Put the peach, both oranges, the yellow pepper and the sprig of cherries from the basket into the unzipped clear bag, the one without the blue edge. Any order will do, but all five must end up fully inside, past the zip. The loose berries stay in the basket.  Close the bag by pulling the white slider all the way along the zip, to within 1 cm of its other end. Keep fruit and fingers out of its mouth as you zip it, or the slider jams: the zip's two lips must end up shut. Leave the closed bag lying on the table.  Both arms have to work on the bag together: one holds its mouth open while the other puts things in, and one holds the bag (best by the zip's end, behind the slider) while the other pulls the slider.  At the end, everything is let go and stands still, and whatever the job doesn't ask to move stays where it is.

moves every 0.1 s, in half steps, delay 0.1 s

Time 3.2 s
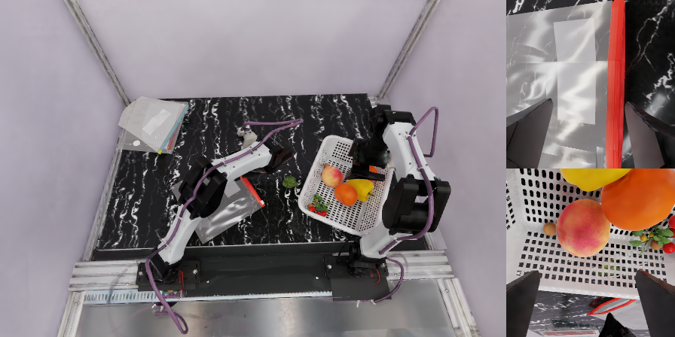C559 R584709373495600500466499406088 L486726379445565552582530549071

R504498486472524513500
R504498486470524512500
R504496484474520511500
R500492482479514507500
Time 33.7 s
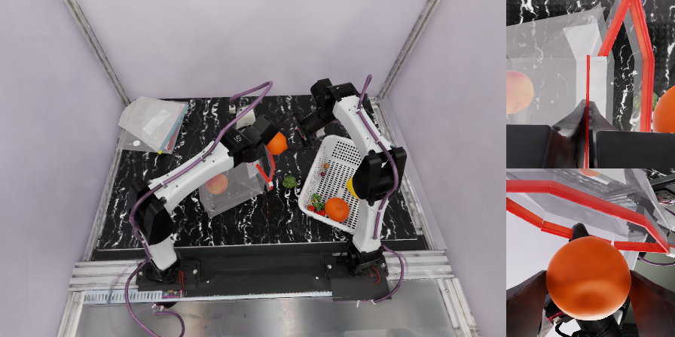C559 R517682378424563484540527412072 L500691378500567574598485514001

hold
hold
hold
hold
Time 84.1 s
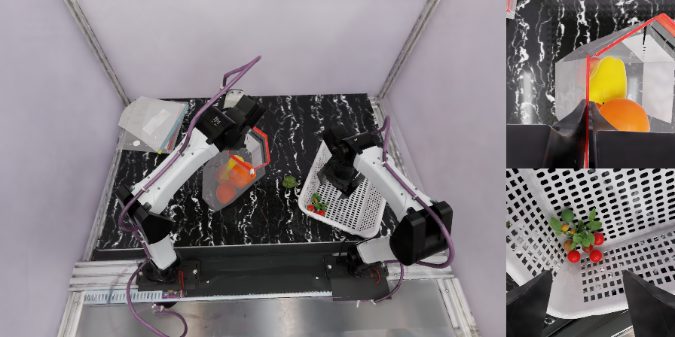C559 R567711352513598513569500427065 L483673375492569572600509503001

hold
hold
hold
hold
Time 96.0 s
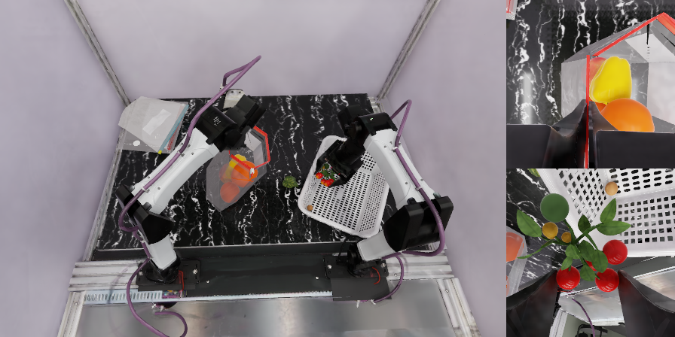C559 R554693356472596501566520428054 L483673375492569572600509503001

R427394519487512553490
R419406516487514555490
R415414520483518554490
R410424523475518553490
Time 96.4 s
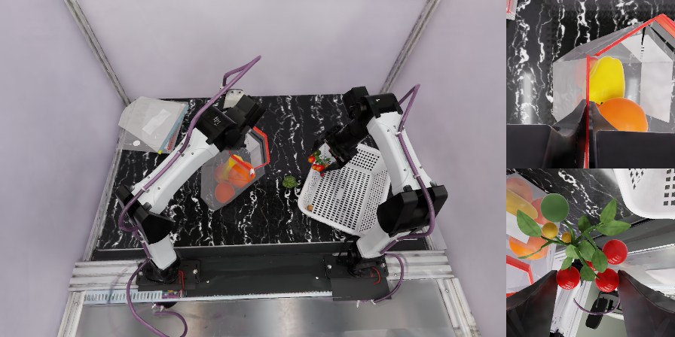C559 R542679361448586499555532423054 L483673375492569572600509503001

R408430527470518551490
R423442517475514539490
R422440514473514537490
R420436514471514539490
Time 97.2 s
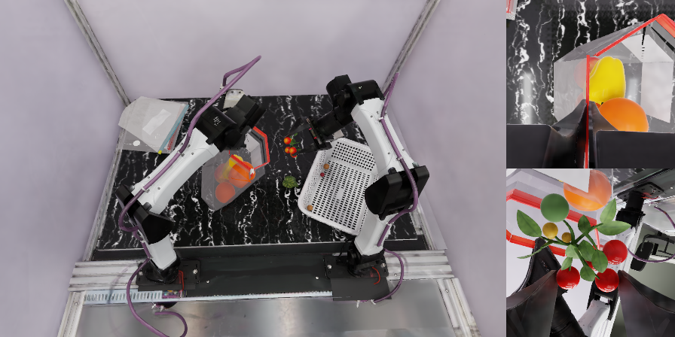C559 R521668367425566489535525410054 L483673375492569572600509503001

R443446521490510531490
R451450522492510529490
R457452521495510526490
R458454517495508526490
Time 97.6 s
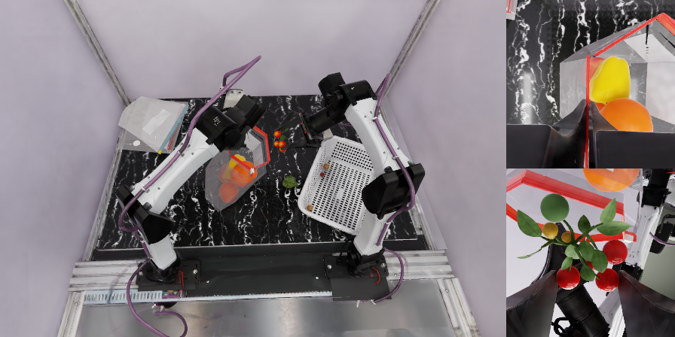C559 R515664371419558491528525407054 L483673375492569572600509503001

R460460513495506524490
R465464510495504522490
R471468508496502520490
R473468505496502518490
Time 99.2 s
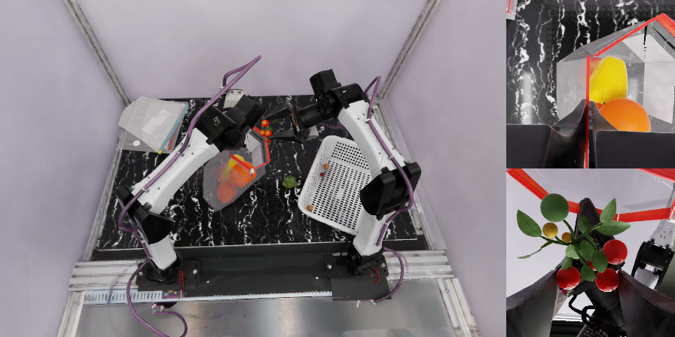C559 R507659374412546492521524405054 L483673375492569572600509503001

R502492496
R502494496
R502494496
R502496498
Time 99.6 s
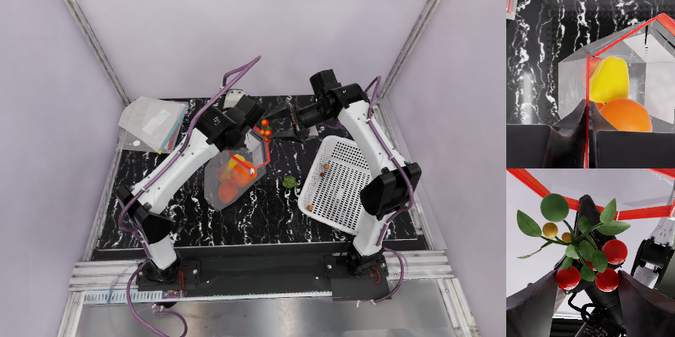C559 R507658374411545492521524405054 L483673375492569572600509503001

hold
hold
hold
hold
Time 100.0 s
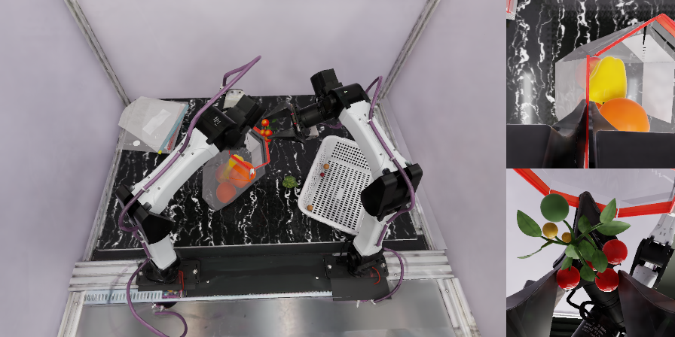C559 R507657373411545492521525405054 L483673375492569572600509503001

hold
hold
hold
hold
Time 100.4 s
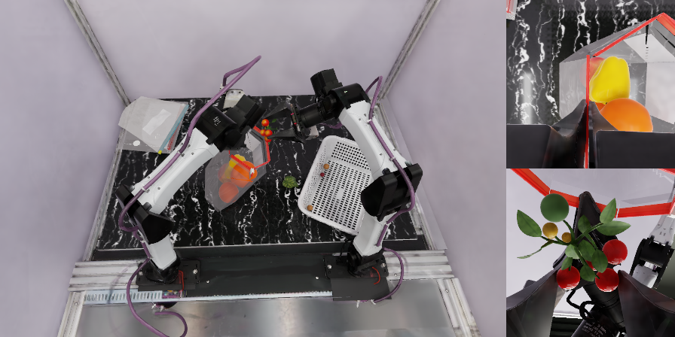C559 R507657373411545492521525405054 L483673375492569572600509503001

hold
hold
hold
hold
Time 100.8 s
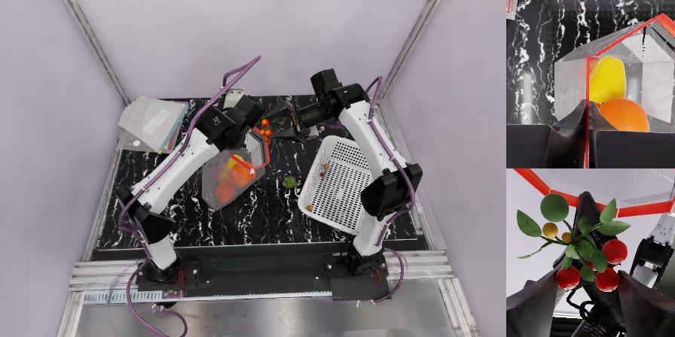C559 R507657373411545492521525405054 L483673375492569572600509503001

hold
hold
hold
hold
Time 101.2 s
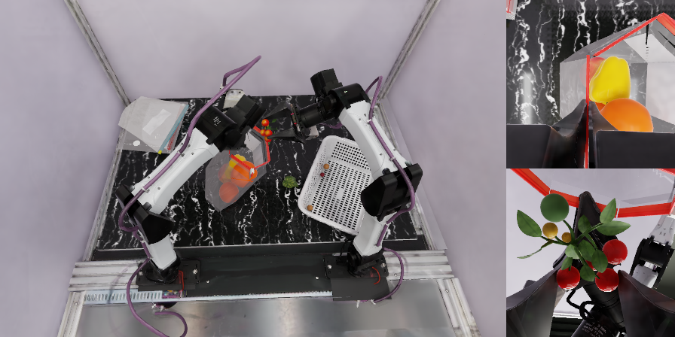C559 R507657373411545492521525405054 L483673375492569572600509503001

hold
hold
hold
hold
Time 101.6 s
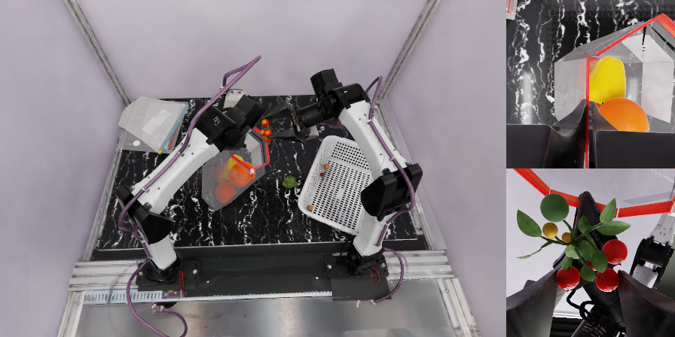C559 R507657373411545492521525405054 L483673375492569572600509503001

hold
hold
hold
hold
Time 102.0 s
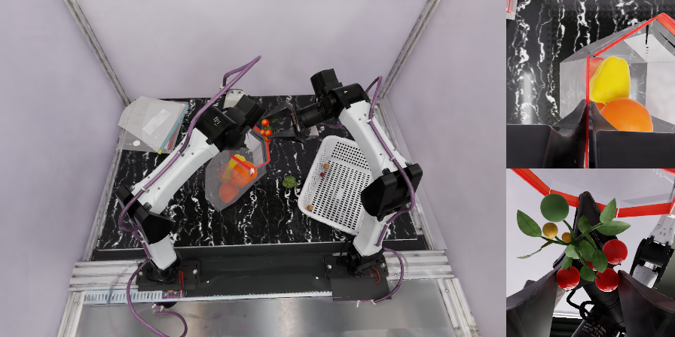C559 R507657373411545492521525405054 L483673375492569572600509503001

hold
hold
hold
hold
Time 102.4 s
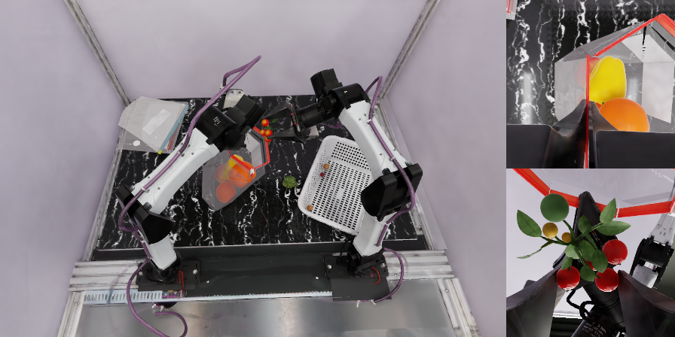C559 R507657373411545492521525405054 L483673375492569572600509503001

hold
hold
hold
hold
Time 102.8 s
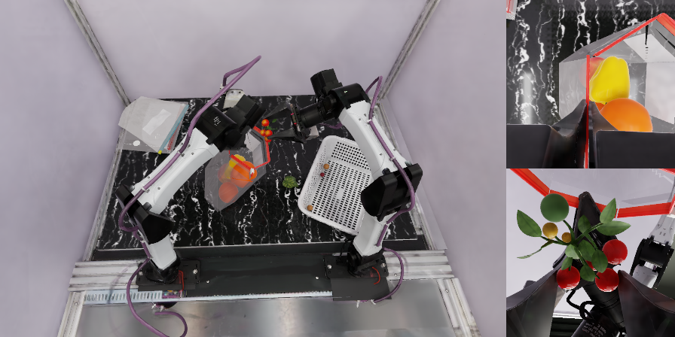C559 R507657373411546492521525405054 L483673375492569572600509503001

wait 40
R472508499
R442516497
R444518497
R436536498502500496490
R437548506503504494490
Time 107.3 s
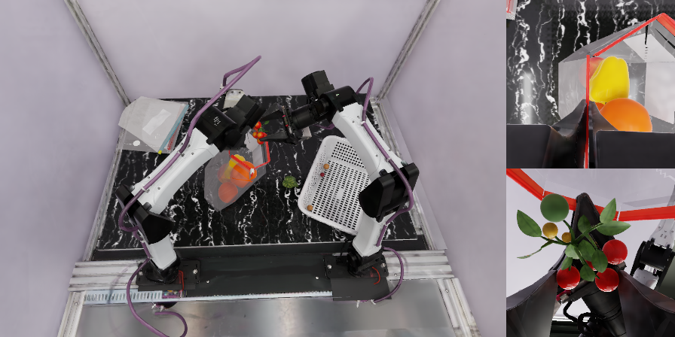C559 R499659372412546491523525406054 L483673375492569572600509503001

R450544510503504494490
R452560510503504492490
R460574513503504490490
R472566513501504490490
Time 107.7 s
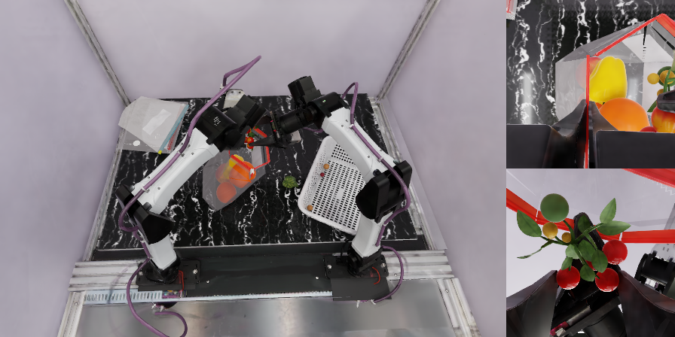C559 R493666372413549492523525406054 L483673375492569572600509503001

R470570512501502488490
R472564513503502488490
R473566509503502488490
R479554505503502490490
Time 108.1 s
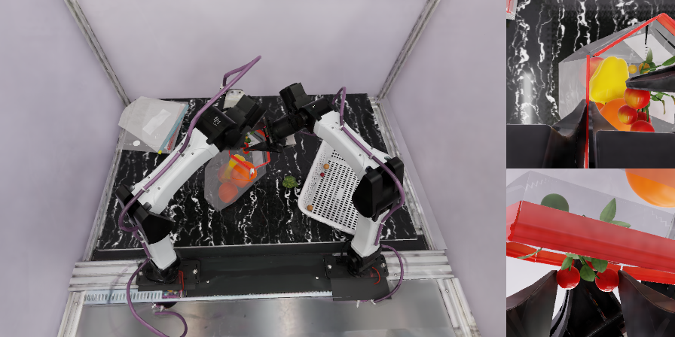C559 R489675373417555492524523406054 L483673375492569572600509503001

R481548506503502490490
R483542506503502490490
R483542506503502488490
R483540504501500490490
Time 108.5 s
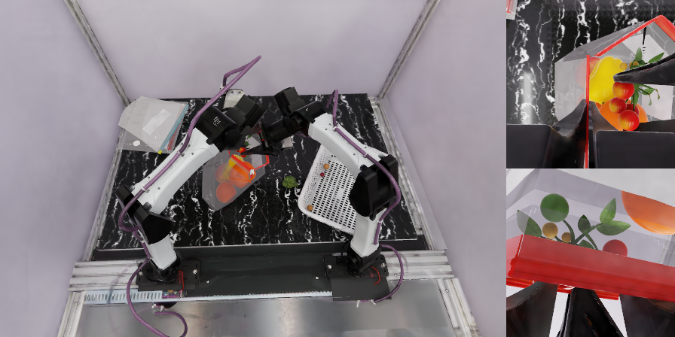C559 R488680374419558493525523406054 L483673375492569572600509503001

R485536504503500490490
R487528504503500492490
R488522502505500493490
R488520502505500493490
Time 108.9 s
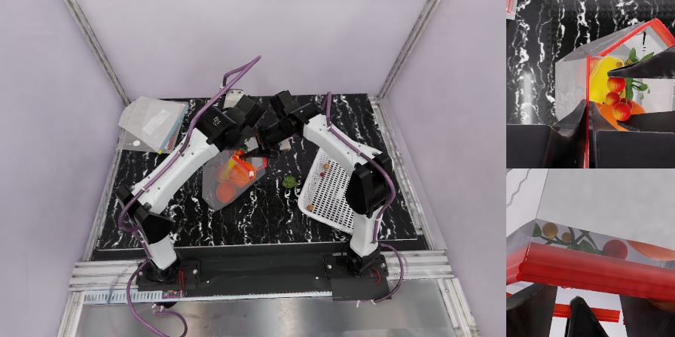C559 R487685374422562493525521405054 L483673375492569572600509503001

R488514502505500495490
R490508501
R492504501
R494500499
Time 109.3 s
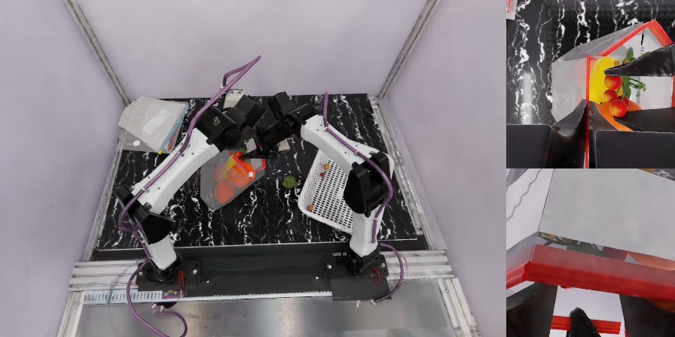C559 R486687374423564493525521406054 L483673375492569572600509503001

R494500499
R494500499
R494500499
R494500499
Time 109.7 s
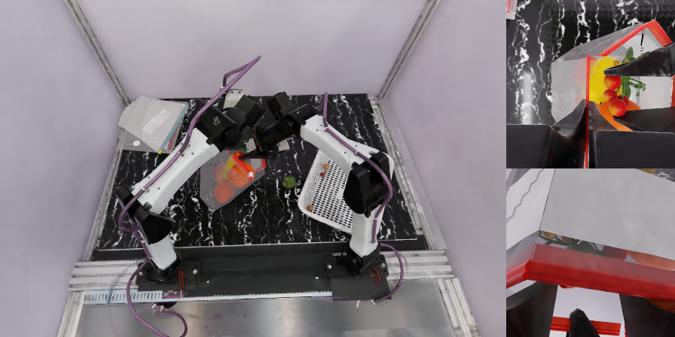C559 R485687374424564494526521406054 L483673375492569572600509503001

R496498500
hold
hold
hold
hold
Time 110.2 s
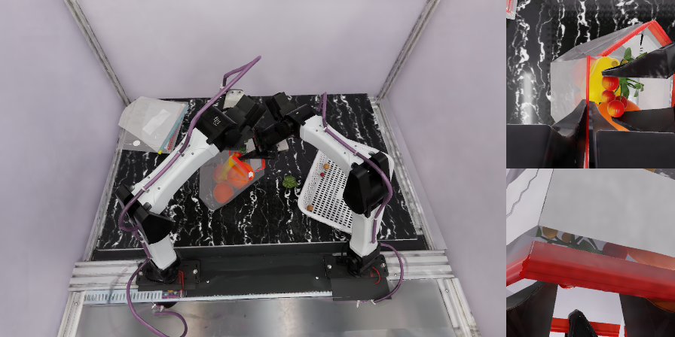C559 R485687374424564494526522406054 L483673375492569572600509503001

hold
hold
hold
hold
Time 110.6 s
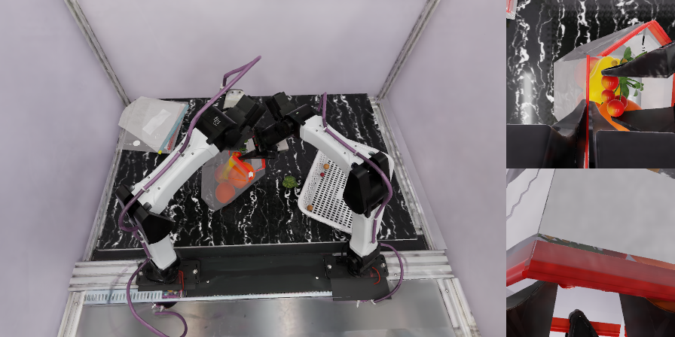C559 R485687374424564494526522406054 L483673375492569572600509503001

hold
hold
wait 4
R500500500500500500522
R500500500500500500522
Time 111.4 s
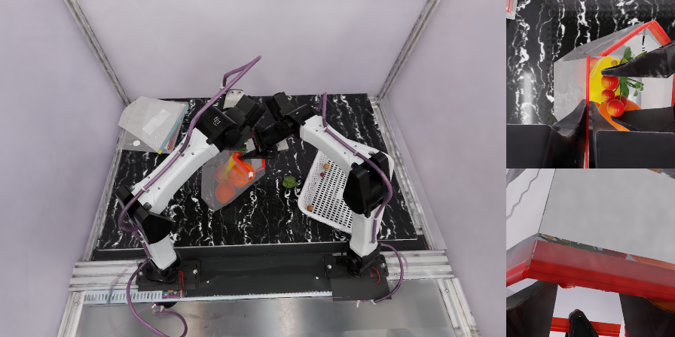C559 R485687374423564494526522406054 L483673375492569572600509503001

R500500500500500500521
hold
hold
hold
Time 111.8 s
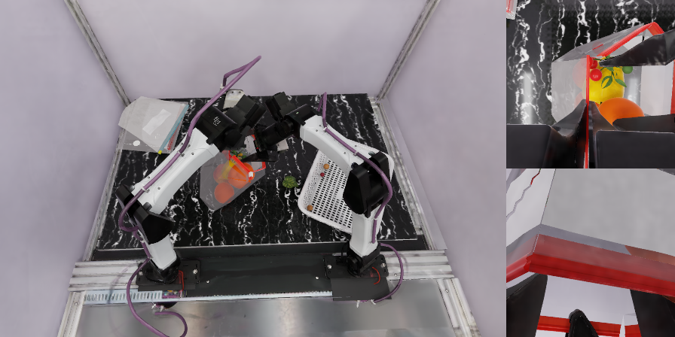C559 R485687374423564494526522406075 L483673375492569572600509503001

hold
R521478497500500504500
R541456493499500508500
R552444490499500508500
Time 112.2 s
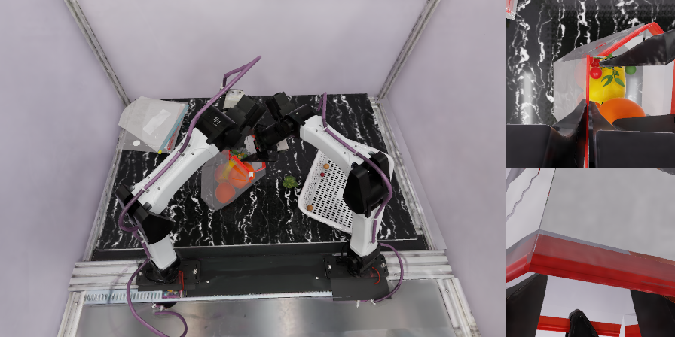C559 R485687374423564494526522406075 L483673375492569572600509503001

R568428484499498510500
R579414480499498512500
R576412473500496514500
R582418474501494512500
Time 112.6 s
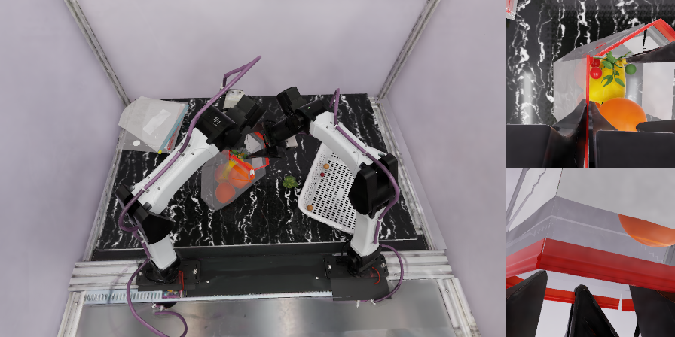C559 R496678376421561496523523405075 L483673375492569572600509503001

R586426474499494508500
R594430475497492506500
R574446475498494504500
R574454457498492504500 L511498505502512500500
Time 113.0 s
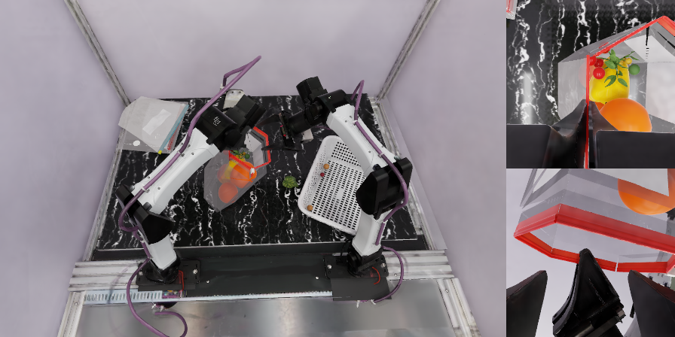C559 R506671378420560497522525406075 L483673375492569572600509503001

R576464443498490502500 L525498509502524500500
R578460439500490504500 L533498512500532500500
R568462436512488498494 L543496513500542500500
R553470434525484491494 L553492515500550498500
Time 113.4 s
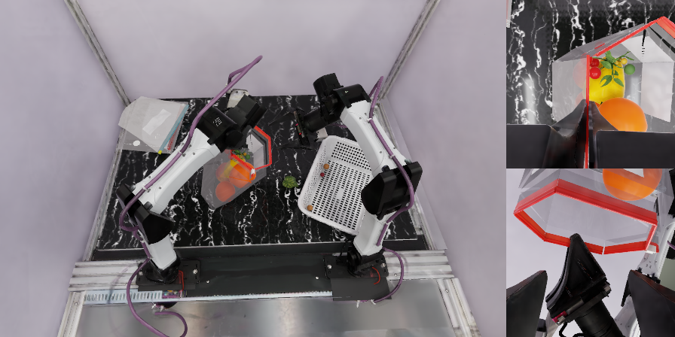C559 R517668374421561497524526406074 L486674376499569572599510492001

R537484428534480486490 L556494517500558498500
R535498428541478479494 L560494520500560496500
R531512425541480475490 L552500521500556496500
R527518427544480473494 L548504520502552496500
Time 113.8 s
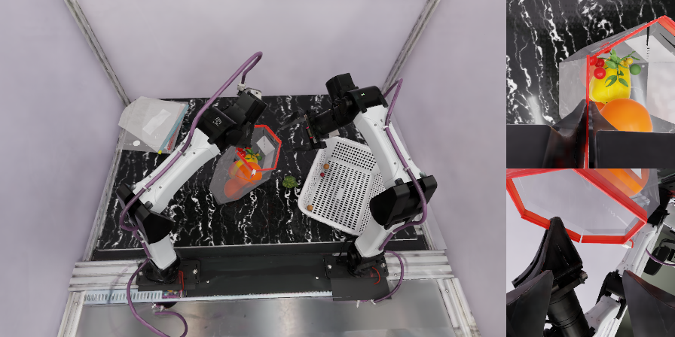C559 R521665365426567503535543417060 L494674379519570569593509466001

R525522429546480473490 L530518518502538498500
R524520434550480474494 L514528516502526498500
R524522438552482474490 L498528514502516496500
R523522442552482474494 L482522512503510494500
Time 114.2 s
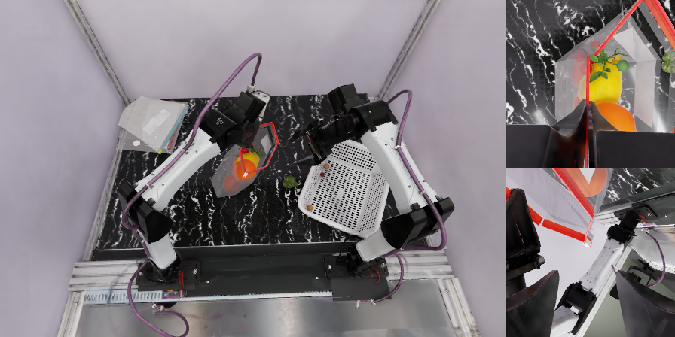C559 R524667355432573510547553430051 L496680381525571566589510455001

R523522448549484476490 L476510511503508492500
R521520460545486477494 L477500507505506493500
R518522472539490481500 L483496506505506493500
R514520488528494485500 L492494501505506495500
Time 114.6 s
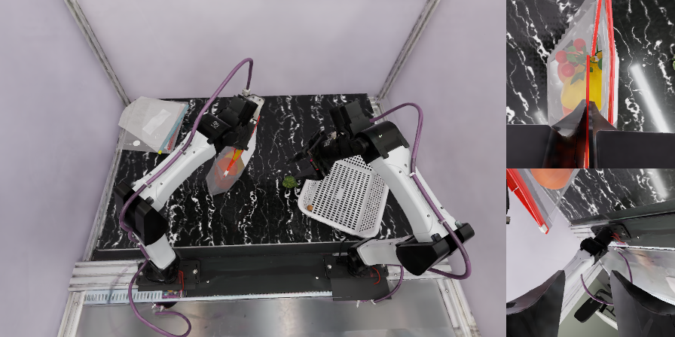C559 R526669345438576521558562448041 L492684383526571566589509455001

R513518494522496487494 L494494501503506494500
R513516494520496488494 L492494501503506494500
R511516489520494488500 L488496501503504494500
R512514483520494488500 L486496498502504496500
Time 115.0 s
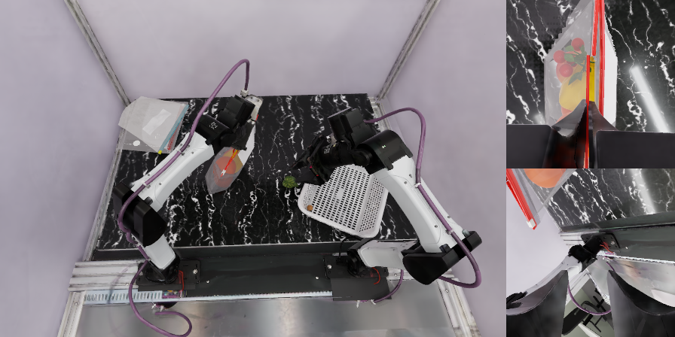C559 R526670343440576525562563454036 L491685384527570566589508454001

R512512485521494491500 L488498499
R512514487519496490500 L488500499
R511514491517498492500 L488502499
R508512499513498494500 L491500495
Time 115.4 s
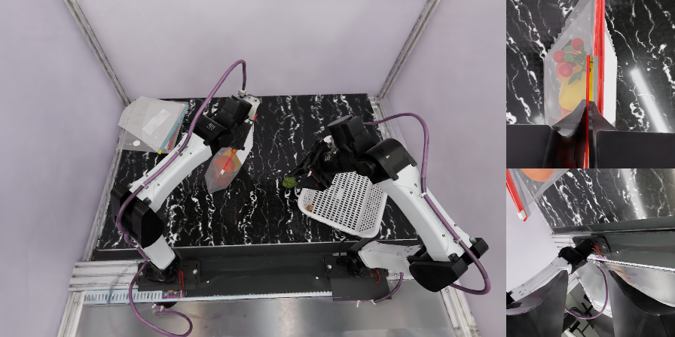C559 R527671340442576529565565460036 L491685385528569567589508454001

R508510503509500495500 L491498493
R507510507507500495500 L493498493
R507512505505500495500 L493498493
R505510505504500497500 L493498493
